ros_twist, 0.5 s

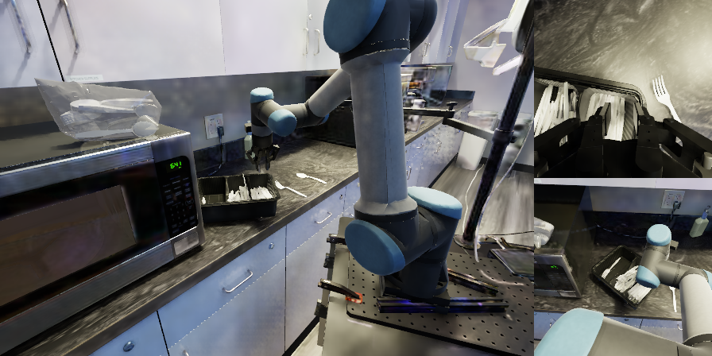R 500 -315 119, 9 -25 -97, -81 -58 7, 27. Camera 192 589 493, 28 -87 -41, -95 -30 -2

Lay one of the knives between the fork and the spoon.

twist: {linear: {x: 0.061, y: 0.125, z: 0.000}, angular: {x: 0.04, y: -0.10, z: -0.17}}
gripper: {position: 0.027}
